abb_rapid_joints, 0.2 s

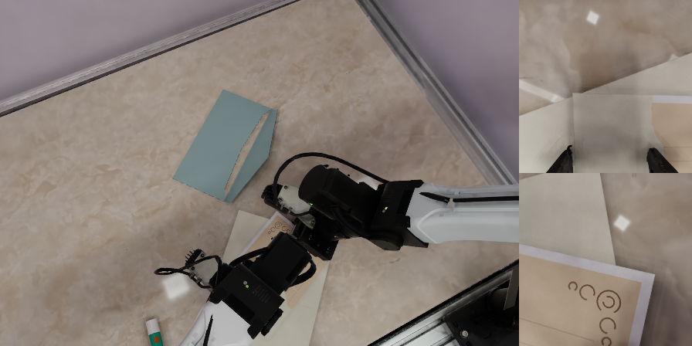R joints 39 99 45 -7 -8 6, 275 -147 17, 28 40 -87, 60 -78 -17, 28. L joints -65 135 107 -59 -9 -93, 218 -10 17, 17 2 -98, 45 -89 6, 55. Camera 147 1 766, 32 -17 -93, -45 -90 1
T_ROB_R: MoveAbsJ [39.4,99.0,45.5,-6.9,-8.0,5.9], vmax, fine, tool0;
T_ROB_R: g_MoveTo 28.2;
T_ROB_L: MoveAbsJ [-64.9,135.0,107.0,-59.4,-9.1,-92.8], vmax, fine, tool0;
T_ROB_L: g_MoveTo 54.9;

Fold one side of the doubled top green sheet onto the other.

T_ROB_R: MoveAbsJ [40.1,99.7,45.1,-7.5,-7.8,6.7], vmax, fine, tool0;
T_ROB_R: g_MoveTo 28.1;
T_ROB_L: MoveAbsJ [-64.7,135.9,111.1,-58.7,-9.5,-93.6], vmax, fine, tool0;
T_ROB_L: g_MoveTo 54.6;
